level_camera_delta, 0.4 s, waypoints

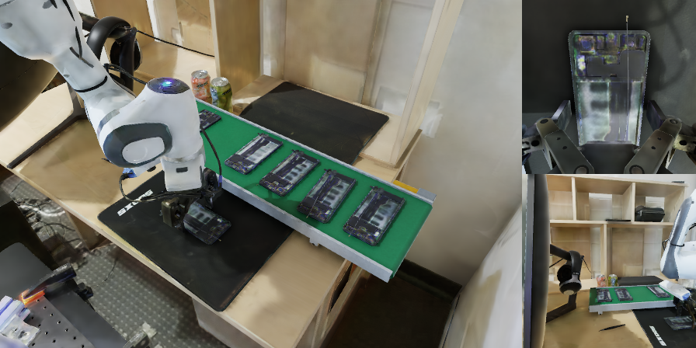R -160 638 556, 0 100 0, -60 0 -80, 88. Camera 646, -1 67 74, 100 1 0

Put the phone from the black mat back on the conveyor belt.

R500498500501500500496
